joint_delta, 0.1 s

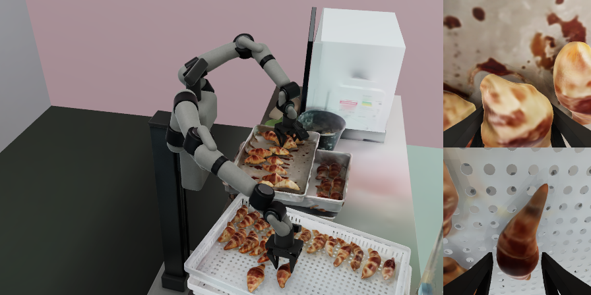R joints -80 59 -80 -47 2 -9 -66, 500 -553 242, 11 -17 -98, 98 -17 13, 46. L joints -117 27 -103 -90 112 65 -9, 407 84 275, -1 0 -100, -70 -71 0, 53. Torso joints 707. Base. Camera 565 -1493 1318, -22 79 -56, 96 27 0

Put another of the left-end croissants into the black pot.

R462514491480506508472501 L485507522507483531473499
